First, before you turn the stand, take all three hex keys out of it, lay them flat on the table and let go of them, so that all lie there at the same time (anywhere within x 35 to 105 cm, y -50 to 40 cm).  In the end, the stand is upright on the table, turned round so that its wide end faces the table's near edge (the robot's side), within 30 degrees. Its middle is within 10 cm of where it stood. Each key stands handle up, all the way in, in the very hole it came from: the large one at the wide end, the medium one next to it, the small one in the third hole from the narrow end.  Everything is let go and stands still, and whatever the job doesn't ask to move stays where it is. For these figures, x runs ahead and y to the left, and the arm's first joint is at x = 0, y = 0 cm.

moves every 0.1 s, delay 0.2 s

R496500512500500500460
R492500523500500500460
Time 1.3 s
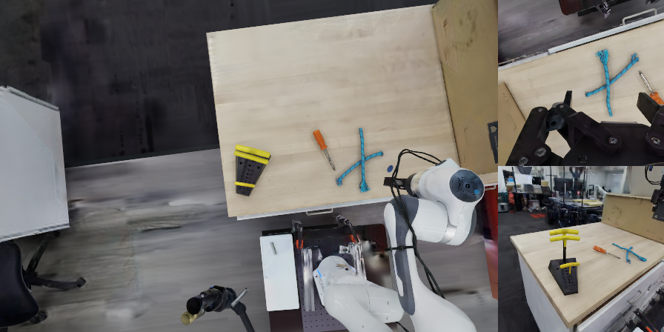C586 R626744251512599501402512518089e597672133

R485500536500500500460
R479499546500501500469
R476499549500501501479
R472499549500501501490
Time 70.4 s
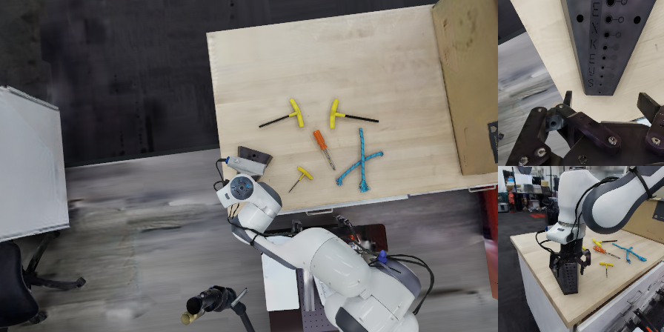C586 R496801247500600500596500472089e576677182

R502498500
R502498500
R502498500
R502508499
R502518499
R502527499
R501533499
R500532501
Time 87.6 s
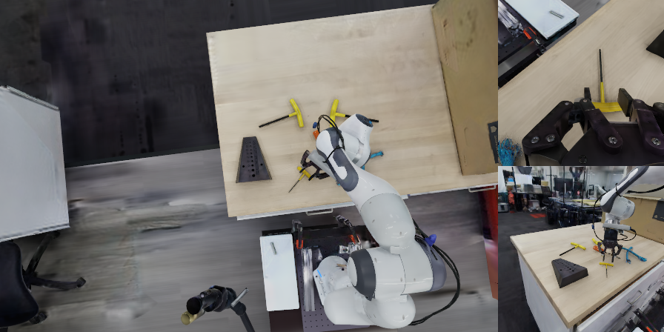C586 R559809261459576450423500564044e590683200

R494513499
R494513499
R494513500
R495512500
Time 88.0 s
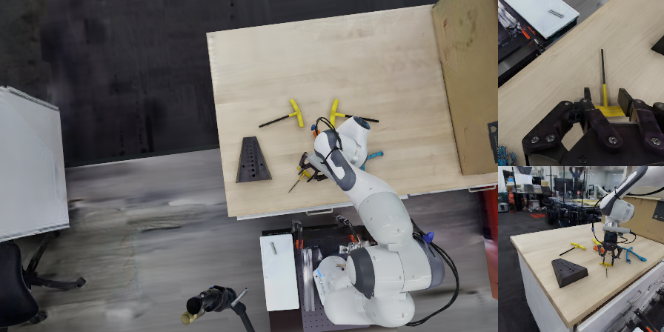C586 R558812259458576450423500564044e589684200

R495509501
R496507502
R496505503
R496504503
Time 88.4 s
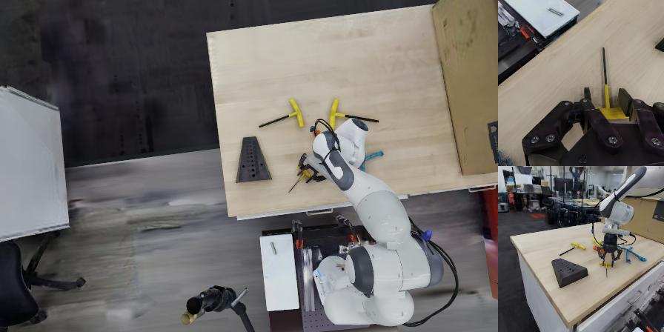C586 R558814258458576450423500564044e589685201

R496504503
R497504503
R497503502
R498502501
hold
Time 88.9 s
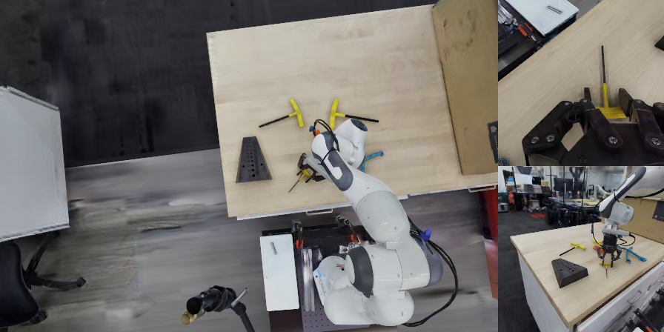C586 R557815259459577451423500564044e589685201

hold
hold
R500500500500500500460
R500500500500500500460
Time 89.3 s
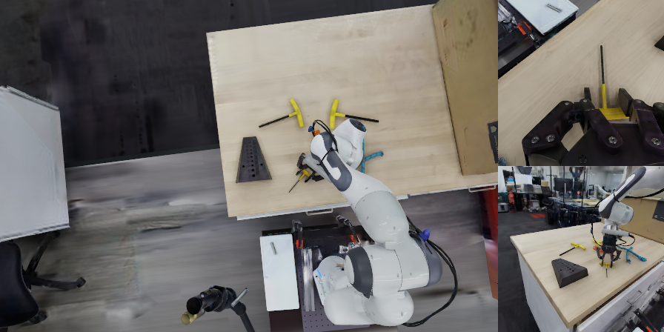C586 R557816259459577451423500563044e588685201

R501500500500500500460
R501501499499500500470
R501501499499500500480
R501501499499500500490
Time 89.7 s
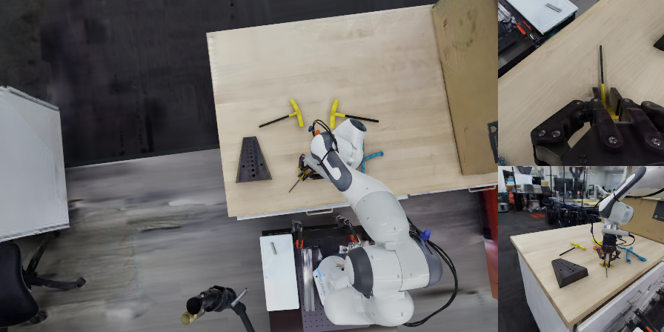C586 R557815259459577451423499564016e589684201

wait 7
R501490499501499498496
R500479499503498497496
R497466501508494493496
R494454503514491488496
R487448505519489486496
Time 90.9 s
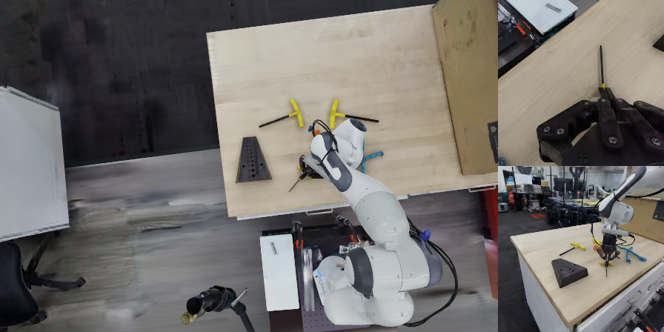C586 R557814260460578452422499563005e588684200

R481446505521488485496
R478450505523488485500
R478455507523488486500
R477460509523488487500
